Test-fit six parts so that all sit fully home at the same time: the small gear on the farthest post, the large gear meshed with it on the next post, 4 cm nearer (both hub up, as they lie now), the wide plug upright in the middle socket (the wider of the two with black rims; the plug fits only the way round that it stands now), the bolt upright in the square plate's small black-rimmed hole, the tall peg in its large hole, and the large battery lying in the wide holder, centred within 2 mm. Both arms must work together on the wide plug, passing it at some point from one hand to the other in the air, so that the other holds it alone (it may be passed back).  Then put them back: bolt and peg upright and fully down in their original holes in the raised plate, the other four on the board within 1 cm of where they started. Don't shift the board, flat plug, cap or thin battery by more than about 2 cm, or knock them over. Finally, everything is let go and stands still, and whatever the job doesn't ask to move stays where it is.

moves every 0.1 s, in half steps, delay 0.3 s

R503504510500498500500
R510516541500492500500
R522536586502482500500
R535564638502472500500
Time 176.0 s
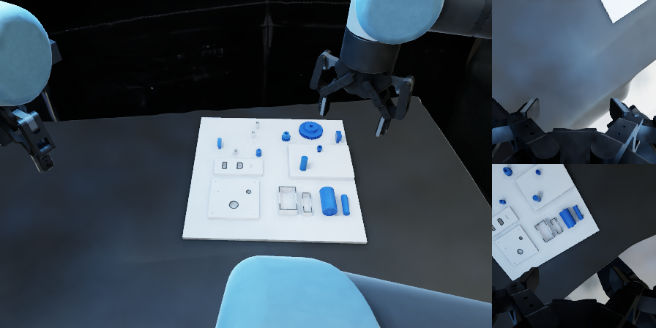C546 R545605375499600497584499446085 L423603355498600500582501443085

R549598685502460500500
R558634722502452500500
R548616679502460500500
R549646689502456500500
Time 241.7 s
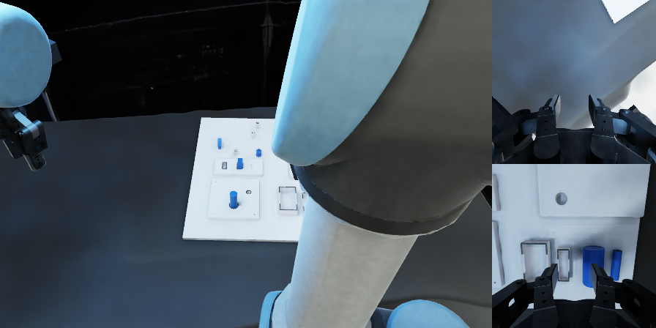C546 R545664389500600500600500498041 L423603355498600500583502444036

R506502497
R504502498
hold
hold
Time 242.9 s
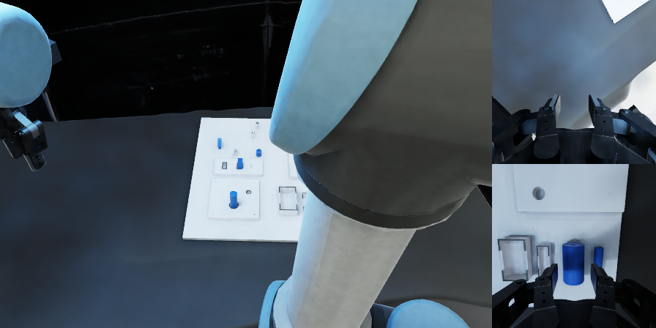C546 R549665389500600500600500498041 L423603355498600500583502444036

R496520498
R496512498
R496506500
R496504500
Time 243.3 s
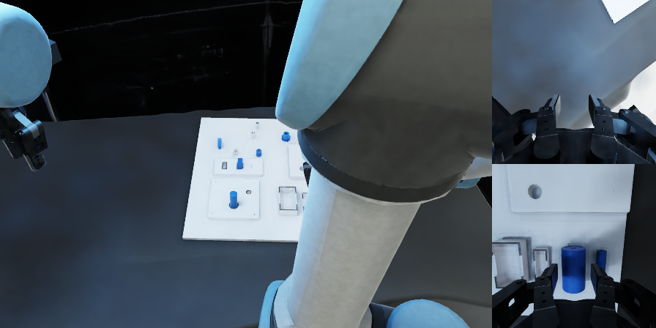C546 R549669389500600501600500498041 L423603355498600500583502444036

R498504500
hold
hold
hold
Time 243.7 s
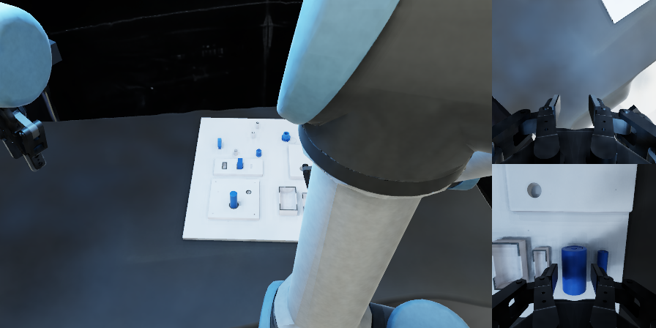C546 R549670388500600500600500498041 L423603355498600500583502444036

hold
hold
R500498500500500500460
R500498500500500500460
R500498500500500500460
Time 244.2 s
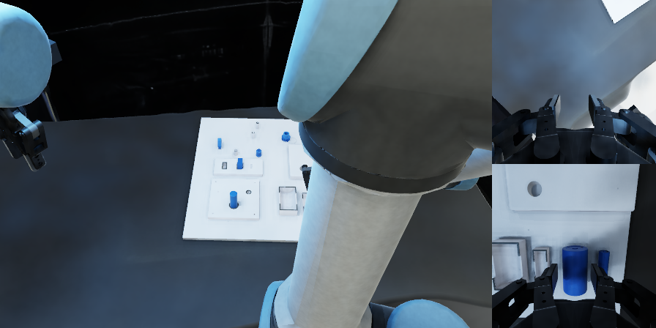C546 R548670388500600500600500498041 L423603355498600500583502444036

hold
R500498500500500500467
R500494500500500500469
R500496500500500500469
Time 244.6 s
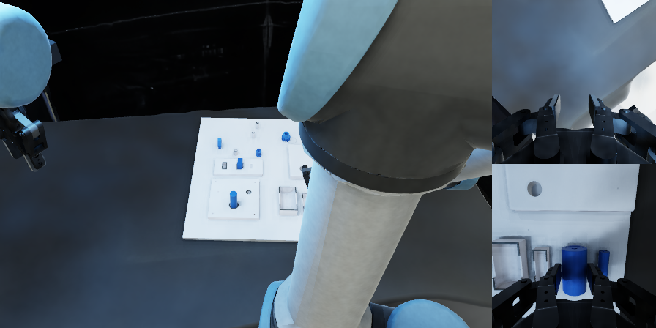C546 R548670388500600500600500498031 L423603355498600500583502444036

R500496500500500500469
hold
hold
hold
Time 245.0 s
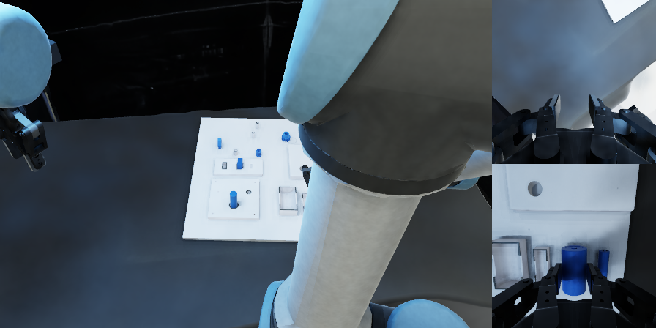C546 R548670388500600500600500498031 L423603355498600500583502444036

hold
R500488500
R500476500
R500468500
R500474500
R500482500
